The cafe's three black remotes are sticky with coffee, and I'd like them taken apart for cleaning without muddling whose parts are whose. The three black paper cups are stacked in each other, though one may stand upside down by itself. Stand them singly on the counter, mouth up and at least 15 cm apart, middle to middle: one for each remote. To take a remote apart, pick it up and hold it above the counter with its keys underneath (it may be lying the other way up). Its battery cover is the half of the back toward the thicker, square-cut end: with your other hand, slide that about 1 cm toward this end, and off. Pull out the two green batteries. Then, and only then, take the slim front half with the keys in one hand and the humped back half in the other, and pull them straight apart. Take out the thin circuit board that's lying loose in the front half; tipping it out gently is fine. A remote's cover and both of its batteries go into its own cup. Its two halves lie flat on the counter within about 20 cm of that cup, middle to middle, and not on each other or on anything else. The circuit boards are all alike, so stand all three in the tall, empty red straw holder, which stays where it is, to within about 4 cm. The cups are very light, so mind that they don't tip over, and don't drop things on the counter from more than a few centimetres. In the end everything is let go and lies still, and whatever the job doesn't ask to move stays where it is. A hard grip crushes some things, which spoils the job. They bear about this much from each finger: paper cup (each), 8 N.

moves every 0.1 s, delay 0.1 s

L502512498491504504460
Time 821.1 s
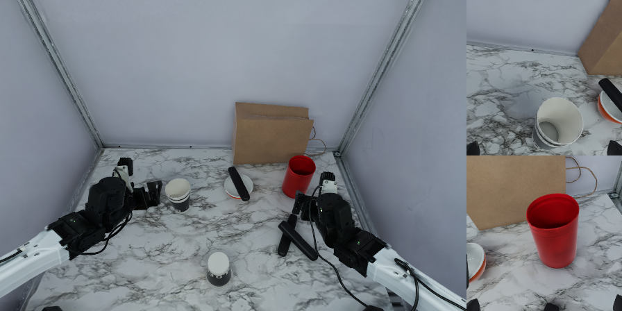C547 R570659362501542591599512493094 L442653366520543588596474491095

L503524497481508509460
L505528501473511512460
L505522506470512513472
L504516509471512512478
L503515507472513511491
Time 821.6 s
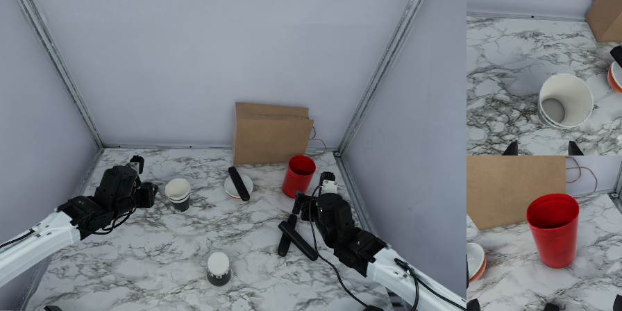C547 R570659362501542591599512493094 L444661369520567571598483488029

L502515505473512511500
L501515504474512511500
L501512504476511510500
L500510504478510509500
L499508504481508507500
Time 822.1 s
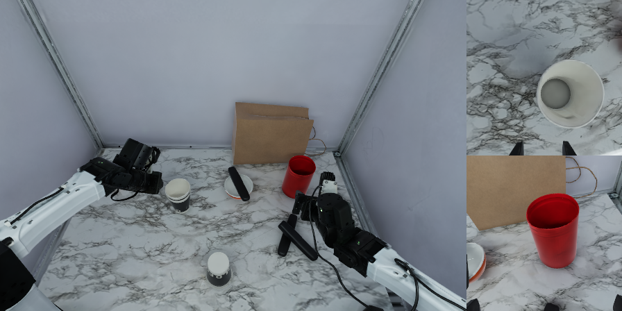C547 R570659362501542591599512493094 L447667376518587546598490481029

L499505504484507506500
L500501505489505504500
L500498507493504503500
L499496504496502501500
L497496501
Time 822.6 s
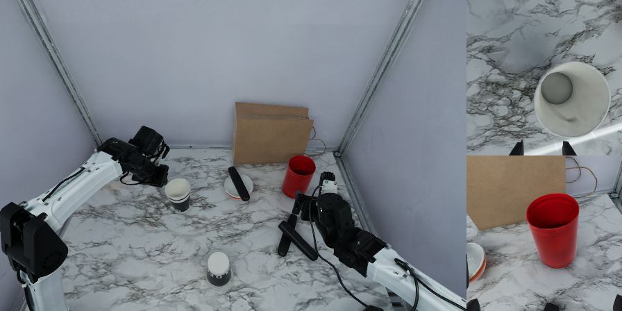C547 R570659362501542591599512493094 L448669380516593534597492477029

L496496499
L496495499
L496495500
L497495501
L497495501
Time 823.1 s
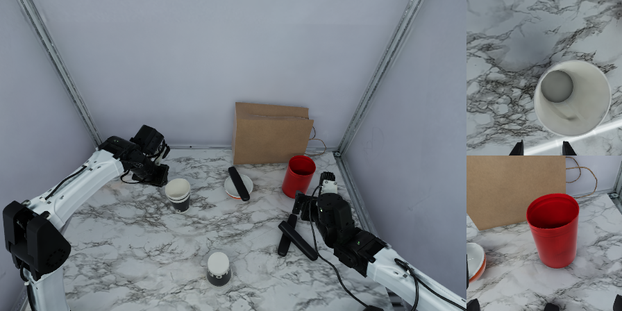C547 R570659362501542591599512493094 L448669379516593532597492477029

L499495501
hold
hold
hold
hold
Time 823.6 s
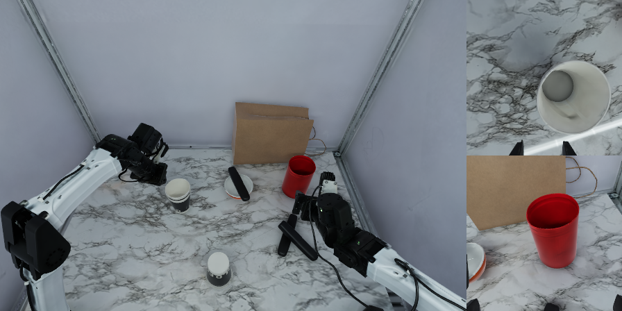C547 R570659362501542591599512493094 L448668380516593532597492476029

hold
L504507511502501500500
L508514522503501499500
L509525527503501499500
L509534528503500499500
L505532518503500499500
L502529510
L499526502500500500500
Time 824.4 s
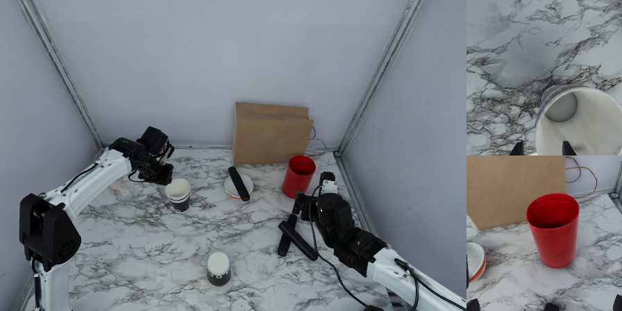C547 R570659362501542591599512493094 L450678386516593533597492475029

L499521500
L499511501
L499509500
L499504501
hold
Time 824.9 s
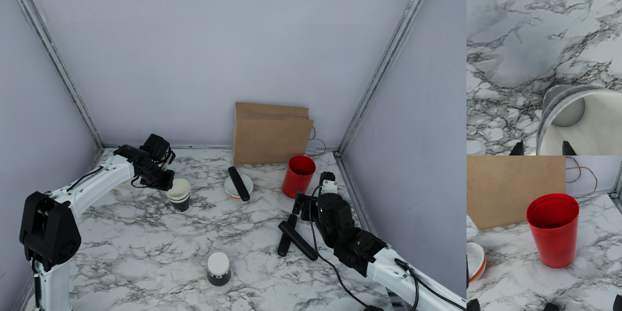C547 R570659362501542591599512493094 L449683385516593532597492475029

hold
L499502500
hold
hold
L500496500
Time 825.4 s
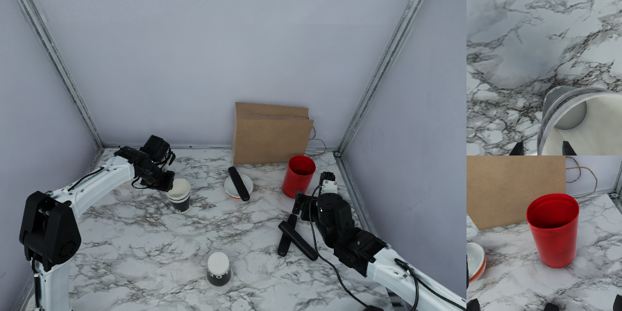C547 R570659362501542591599512493094 L449685385516593532597492475029

L500495500
L500495500
L500495499
L500495499
L500495499
L500496500
hold
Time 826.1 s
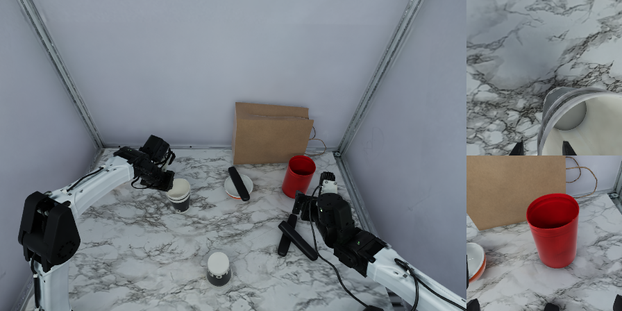C547 R570659362501542591599512493094 L449683385517593533597492475029

hold
hold
L500501500499499500478
L500501500499499500478
L500501500499500500487
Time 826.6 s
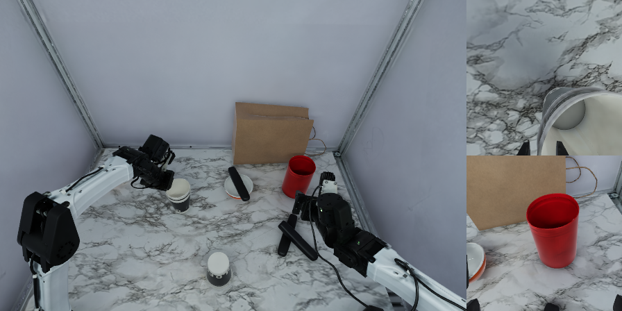C547 R570659362501542591599512493094 L449683385517593533597492475005

hold
hold
hold
L498496497498499501500
L497490494497499502500
L499481498498500501500
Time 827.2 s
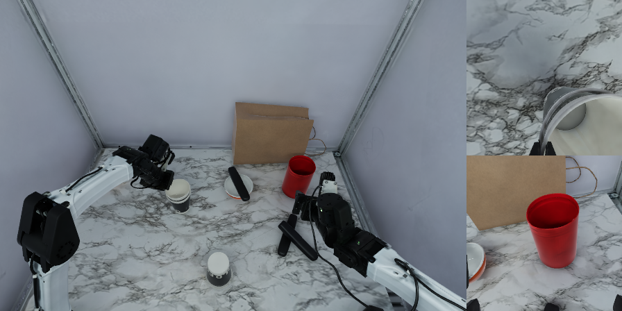C547 R570659362501542591599512493094 L449681385516593532597492475005

L501474502501500500500
L501482503
L500495501
L498505498497500502500
L499506499
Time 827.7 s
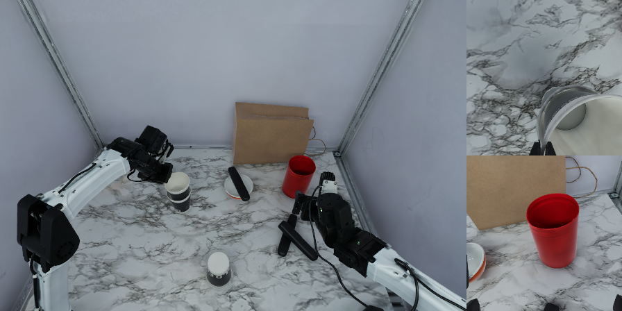C547 R570659362501542591599512493094 L449674385517593534596491475005

L499505500
L500506502
L500508501
L500508501
L500506501
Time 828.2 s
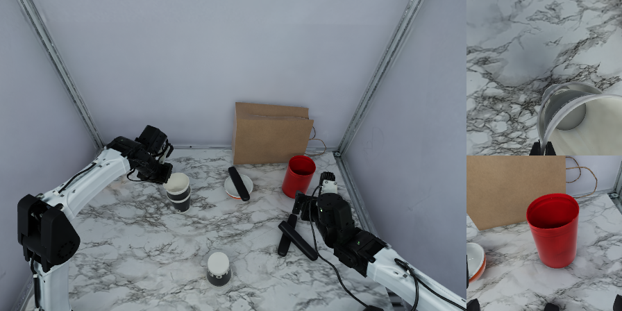C547 R570659362501542591599512493094 L449675385517593532597491475005

L500503501
hold
hold
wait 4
L497490494498499501500
L494481488495499502500
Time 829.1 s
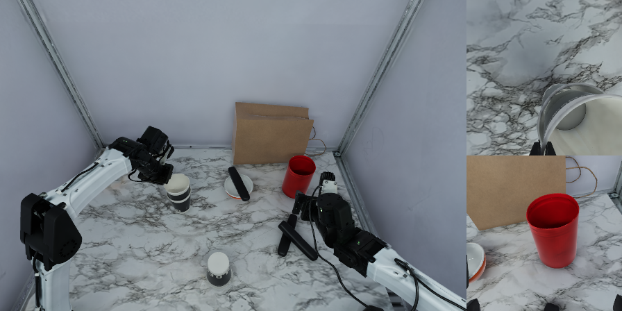C547 R570659362501542591599512493094 L449674385516594532597492475005

L494468487495500502500
L495462488494500502500
L496465491496500502500
L497471494496500502500
L495473486498501501500
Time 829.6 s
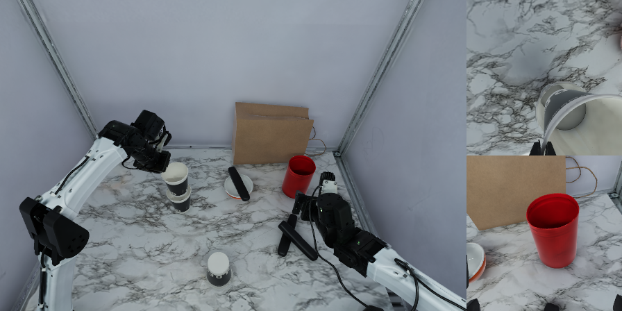C547 R570659362501542591599512493094 L450658386517592534596491475005

L494468480500503500500
L491472467498503501500
L490468460498504501500
L492469461502504499500
L495472462505505497500
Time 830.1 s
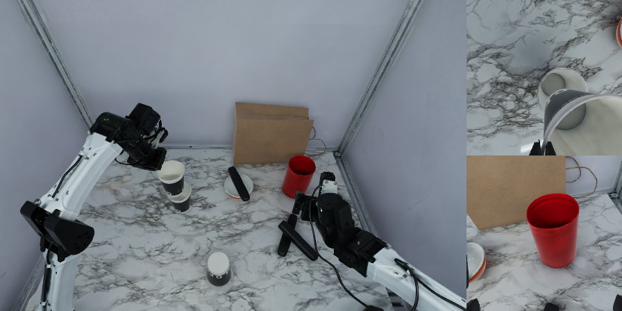C547 R570659362501542591599512493094 L447652380516594531596492475005

L496484462505505497500
L499491466507505497500
L502500468506506496500
L503507468506507497500
L502511468506507496500
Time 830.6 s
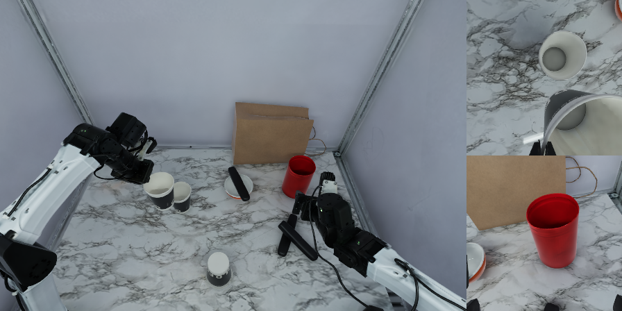C547 R570659362501542591599512493094 L442652364516594530596493472005

L502514468507507496500
L503519468507507495500
L504523469507507495500
L505530471507507495500
L505535472507508495500
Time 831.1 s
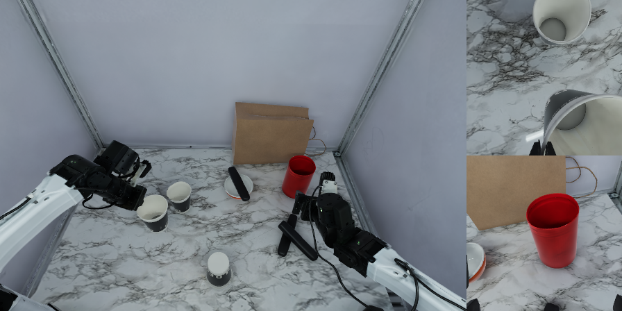C547 R570659362501542591599512493094 L439663350518594530594493467005

L505541476506508495500
L506544479506508496500
L507540487505507496500
L508537492504506496500
L507529495503505497500
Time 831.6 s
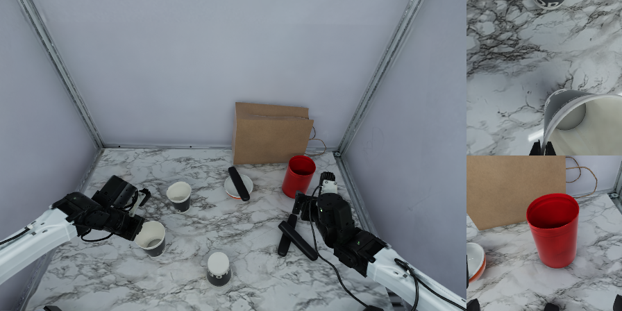C547 R570659362501542591599512493094 L437681340519594529592493462005

L505524494501504497500
L506514495501504497500
L506507496502503497500
L506503497502503497500
L505503496501503498500
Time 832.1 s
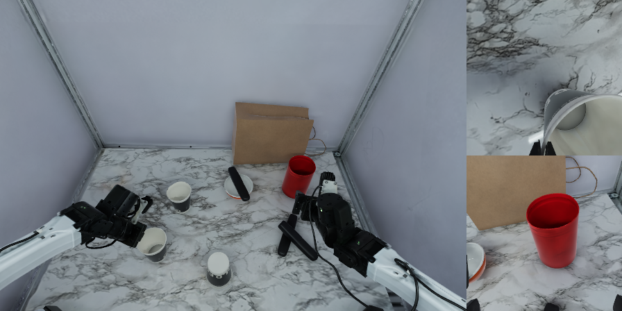C547 R570659362501542591599512493094 L437686340520594529592493462005

L505503495501503498500
L505503495501503498500
L504502495501503498500
L504500497
L503498499
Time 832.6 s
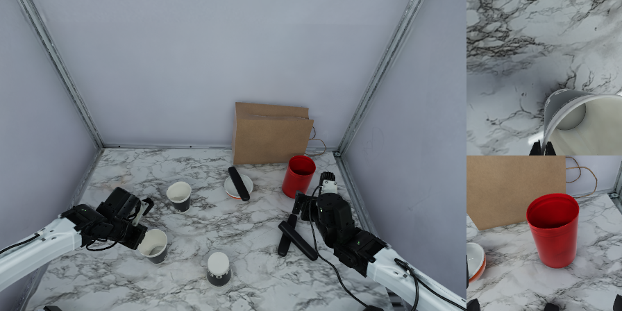C547 R570659362501542591599512493094 L438688339521593529591492460005

hold
hold
hold
hold
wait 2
R492507488493496496500 L499501500499500501524
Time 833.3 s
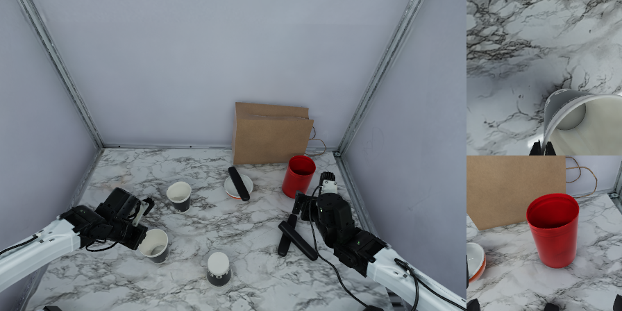C547 R570659362501542591599512493094 L438687339523593530591491459008

R483514476486491491500 L499501500499500501524
R464513462480483488500 L499501500499500501516
R449505454478477487500
R440500451478474488500
R438505450477474488500
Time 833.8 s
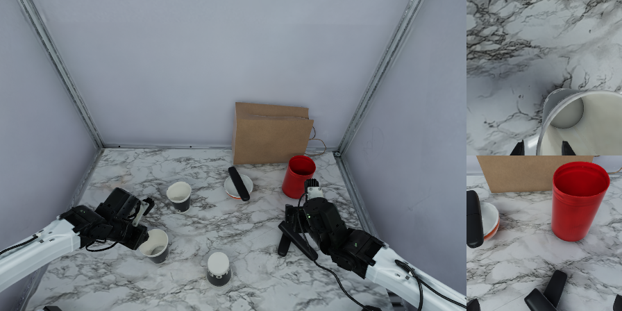C547 R556662351489559580599500514094 L438687339523593530591491459028

R440514448476474487500 L497494496498499502500
R440517448476474488500 L495488493496499502500
R441519447476473488500 L498476498498499501500
R441518447476473489500 L502465504502499499500
R441520448477473489500 L503471505503499499500
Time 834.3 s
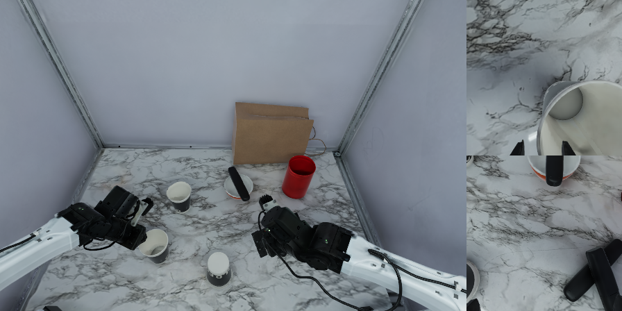C547 R531668333476581554587493549094 L438683338522594528591491459028

R441522448477473489500 L501482502
R447523453480474489500 L498492499
R453521457482476490500 L498494499
R463516467486481493500 L499494501
R470510475490484495500 L500493502
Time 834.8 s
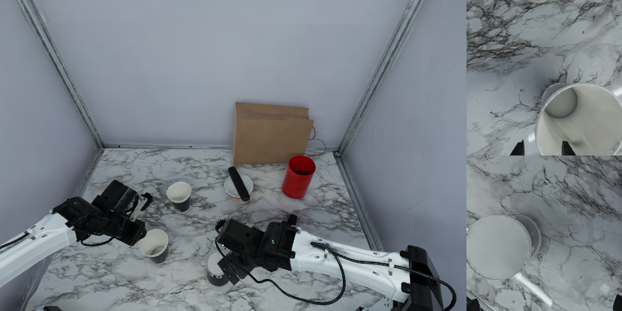C547 R510679318477594526569498572094 L438680338521594528591492459028

R482503484494489497500 L500493503
R490498489497493498500 L500493503
R496494491498495499500 L500495502
R497493492499496500500 L500498501
R497494493499496500500
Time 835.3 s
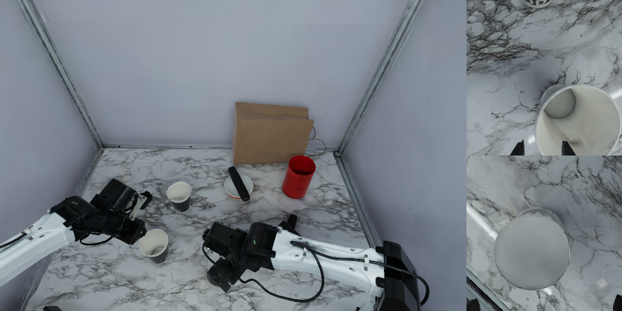C547 R506681316478596520565499576094 L439678339522593529591491459028

R497494493499496500500
R497495494500497500500
R498496496
R500499498
hold
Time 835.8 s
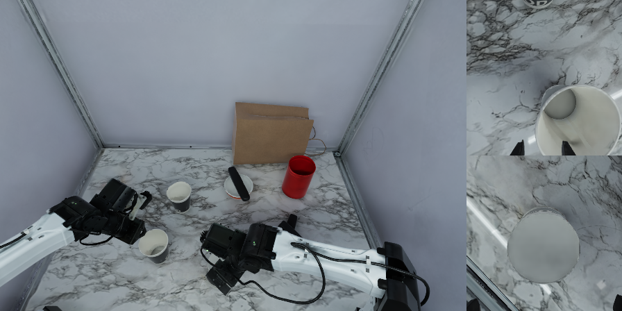C547 R505680314477596518562500578094 L438678339522593530591491459028

hold
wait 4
R484502511501500502500
R469505520501500504500
R467524521502500505500
R475544518501501505500
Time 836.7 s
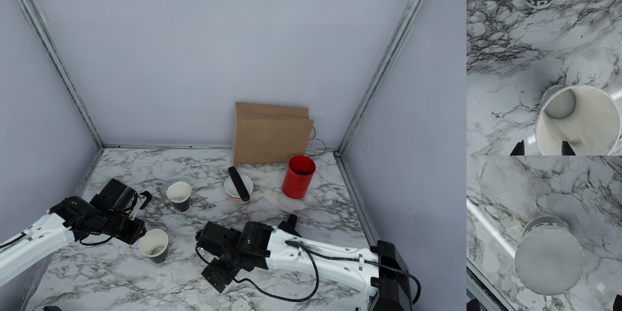C547 R498683317475595519561500579094 L438678339522593530591491459028

R491550510500501502500
R500549506500501500500
R503540503499501499500
R506534501499501498500
R505523501
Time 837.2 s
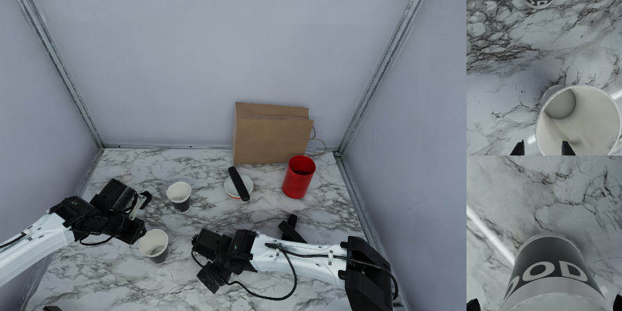C547 R498696318476595519562500579094 L438678339522593530591491459028

R504516502
R504512502
R504511502
R505511501
R506511501
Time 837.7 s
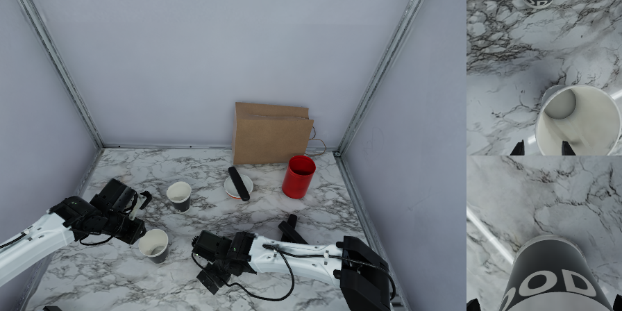C547 R497697318476595519562500579094 L438678339522593530591491459028

R506510501
R504507501
R502503501
hold
hold
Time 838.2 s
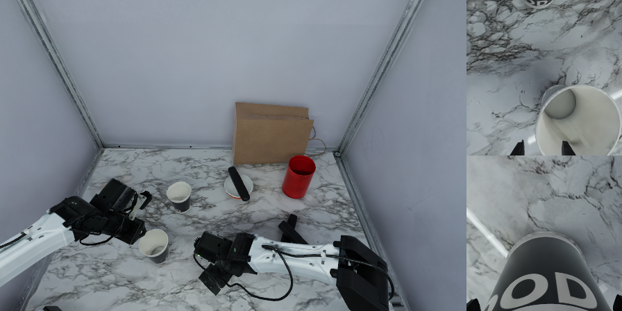C547 R499700319477596519563500578094 L438678339522593530591491459028

hold
hold
R500499500500500500476 L508495493490496490540
R500499500500500500476 L516489487480492481540
R500484501500501501485 L524477487471486471540
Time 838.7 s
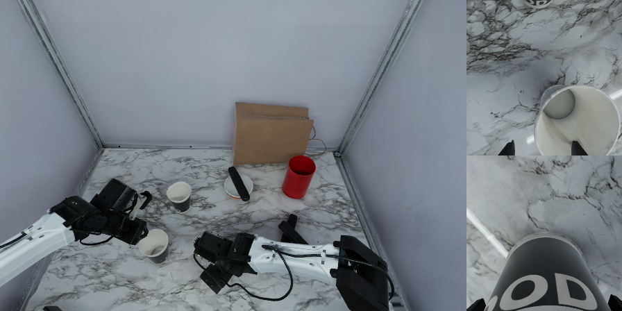C547 R499700319477596519563500578071 L441677338528593524591482463069

R500468502 L528467489465481464528
R488457512506509512500 L529461492463479461522
R474447522513516523500 L530459492462478459509
R468438530520526535500 L531457493462479458500
R466432535524533543500 L531455495462479458500
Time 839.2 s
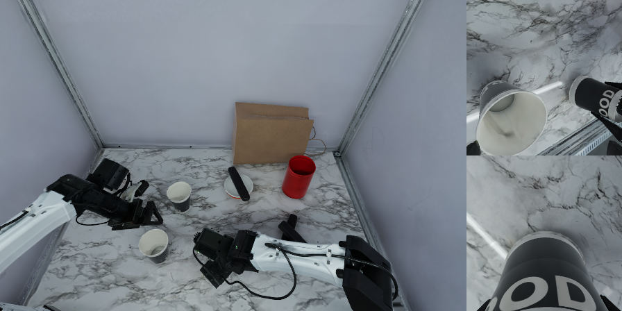C547 R496693322469591527569502572071 L449666340559581507581441497094

R469432533525536546500 L530453498463480458500
R468430533526536547500 L529451502465480458500
R469429533526537548500 L524456503470483462500
R473427533526538549500 L519464500473486467500
R477427531525538549500 L511474494479490476500
